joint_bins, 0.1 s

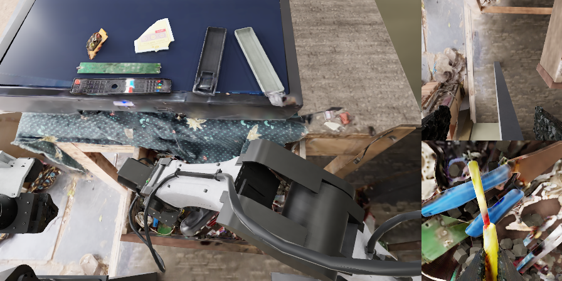R joints 65 142 92 -34 0 4, 195 103 -113, 4 9 -99, 87 -49 -1, 11. L joints 19 54 29 -54 4 20, 154 349 42, 20 -1 -98, -3 -100 0, 65. Camera 59 -2 550, 44 1 -90, 0 -100 -1

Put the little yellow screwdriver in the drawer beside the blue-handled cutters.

128 131 128 129 128 128 0 128 128 128 128 128 128 179
